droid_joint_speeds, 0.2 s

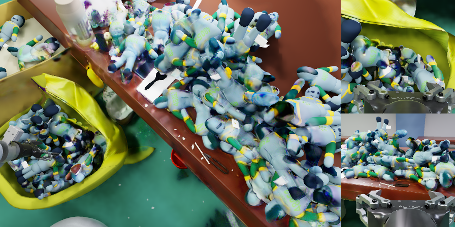R joints -98 76 32 128 12 -14 -3, 413 -197 152, 94 16 -29, 16 -99 -1, 101. L joints 24 -15 70 -95 -105 -3 -26, 282 445 -154, 35 9 -93, 24 -97 0, 100. Camera 455 -135 785, 30 30 -90, 69 -73 -1

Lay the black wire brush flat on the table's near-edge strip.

[0.00, 0.00, 0.00, 0.00, 0.00, 0.00, 0.00, 0.00, -0.14, 0.08, -0.06, -0.19, 0.00, 0.16, -0.14, 0.06]
